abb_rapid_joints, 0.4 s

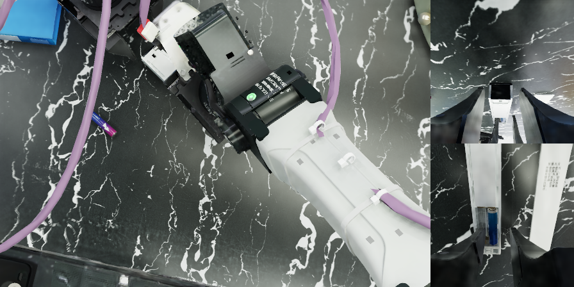R joints 47 114 79 -30 -5 -9, 290 20 28, 22 36 -91, 85 -53 -1, 30. L joints -17 124 94 -64 7 -74, 356 144 27, -8 -10 -99, 85 -52 -2, 40. Camera 143 -9 767, 13 3 -99, 22 -98 0
T_ROB_R: MoveAbsJ [47.2,114.4,78.7,-30.2,-5.0,-8.9], vmax, fine, tool0;
T_ROB_R: g_MoveTo 30.0;
T_ROB_L: MoveAbsJ [-16.7,124.3,94.4,-63.6,6.5,-73.7], vmax, fine, tool0;
T_ROB_L: g_MoveTo 39.6;

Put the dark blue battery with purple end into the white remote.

T_ROB_R: MoveAbsJ [51.3,115.9,85.9,-31.1,-3.7,-5.5], vmax, fine, tool0;
T_ROB_L: MoveAbsJ [-9.8,119.4,98.9,-72.6,6.0,-66.9], vmax, fine, tool0;
T_ROB_L: g_MoveTo 41.0;
